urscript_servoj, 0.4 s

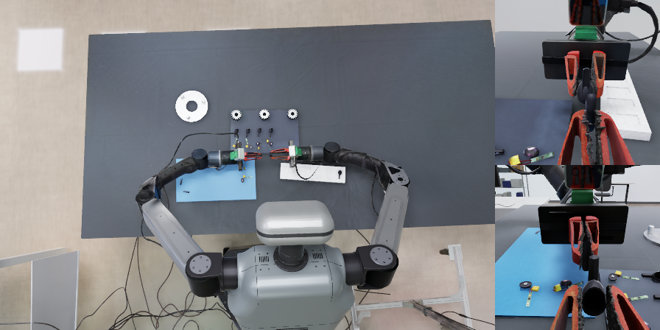R joints 2 147 -92 91 -33 -132, 391 1 93, 1 100 -1, 100 -1 2, 13. L joints -2 141 -91 -88 39 130, 388 60 97, 0 -100 -2, -100 0 -1, 5. Camera 170 116 1482, 13 -1 -99, -4 -100 0
servoj([0.0309, 2.5649, -1.5974, 1.5805, -0.5745, -2.2999]) # right
rq_move(214) # right
servoj([-0.0409, 2.4593, -1.5797, -1.5357, 0.6778, 2.2640]) # left
rq_move(241) # left

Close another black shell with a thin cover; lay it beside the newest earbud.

servoj([0.0295, 2.5760, -1.6047, 1.5930, -0.5768, -2.3033]) # right
rq_move(255) # right
servoj([-0.0473, 2.4697, -1.5758, -1.5563, 0.6743, 2.2640]) # left
rq_move(255) # left
